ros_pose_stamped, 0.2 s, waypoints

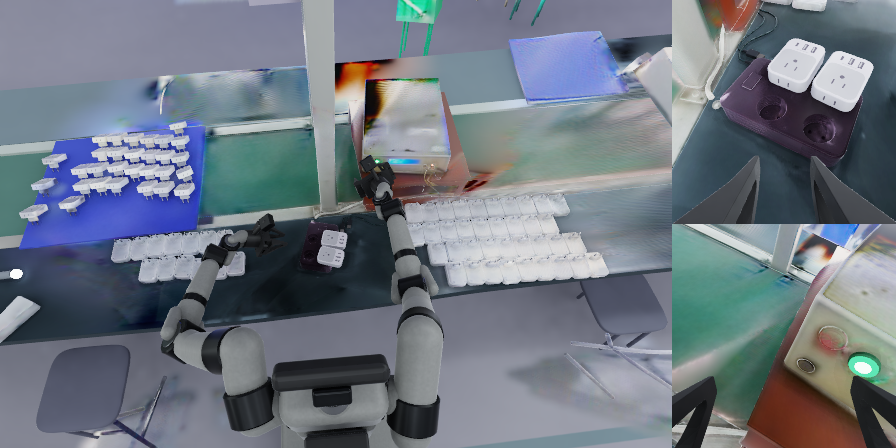R 746 -164 179, 87 27 -40, 40 -88 26, 89. L 542 139 116, 19 -84 -51, -97 -23 0, 34. Camera -138 -11 1255, 54 -2 -84, -7 -100 -2
right_pose: {position: {x: 0.7456, y: -0.1640, z: 0.1788}, orientation: {x: -0.800, y: -0.246, z: -0.547, w: 0.003}}
right_gripper: {position: 0.0894}
left_pose: {position: {x: 0.5419, y: 0.1388, z: 0.1160}, orientation: {x: 0.679, y: -0.540, z: 0.389, w: 0.309}}
left_gripper: {position: 0.0338}

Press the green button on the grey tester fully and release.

right_pose: {position: {x: 0.7481, y: -0.1630, z: 0.1827}, orientation: {x: -0.798, y: -0.247, z: -0.549, w: 0.002}}
right_gripper: {position: 0.0897}
left_pose: {position: {x: 0.5419, y: 0.1389, z: 0.1161}, orientation: {x: 0.679, y: -0.540, z: 0.390, w: 0.309}}
left_gripper: {position: 0.0346}
